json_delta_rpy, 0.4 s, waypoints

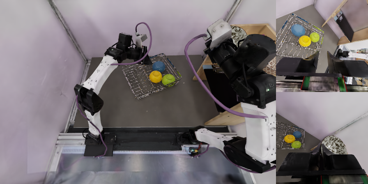R 295 -269 528, 99 12 -9, 15 -75 64, 8. L 403 -30 319, 30 -85 -43, -69 -50 52, 31. Camera -111 19 854, 49 3 -87, 0 -100 -4

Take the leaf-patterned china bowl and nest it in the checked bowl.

{"right": {"position": {"x": -13.2, "y": -37.2, "z": 37.4}, "rotation": {"roll": 4.6, "pitch": -1.9, "yaw": -6.1}, "grip": 0.00}, "left": {"position": {"x": -2.9, "y": 13.3, "z": 4.0}, "rotation": {"roll": -0.3, "pitch": -0.9, "yaw": -0.3}}}
